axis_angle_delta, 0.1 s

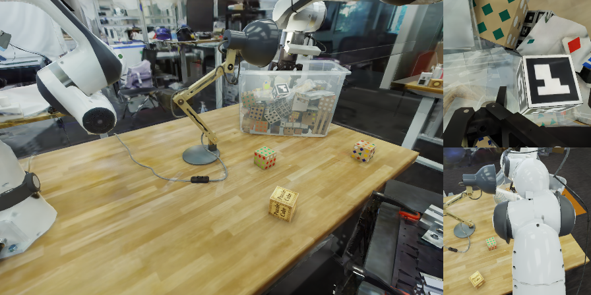R 645 -427 202, 6 11 -99, 63 77 12, 88. Camera 241 478 452, 56 -66 -50, -77 -63 -2

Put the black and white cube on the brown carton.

position: 0.0 0.1 -0.8; rotation: -0.81 0.21 0.55 0.2; gripper: 8.8
